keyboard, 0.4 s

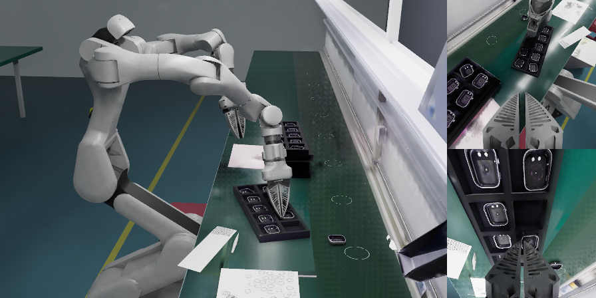R 199 833 1642, 11 92 -38, 98 -5 17, 2. L 63 679 2026, 20 93 -32, -84 0 -54, 13. Camera 870, 0 34 94, 100 0 0

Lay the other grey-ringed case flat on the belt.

R> r13 s1 x2 L> z2
